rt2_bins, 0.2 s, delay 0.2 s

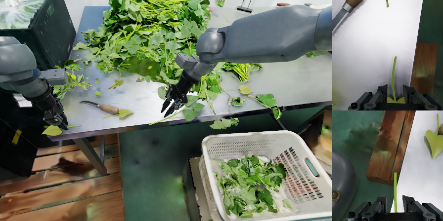R 489 -11 53, -19 46 -87, 93 37 0, 26. L 462 363 18, 0 -3 -100, -97 -24 0, 26. Camera 105 41 556, 62 -10 -78, -7 -100 7

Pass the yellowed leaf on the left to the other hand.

0 128 128 128 128 128 128 192 128 128 125 128 128 128 191
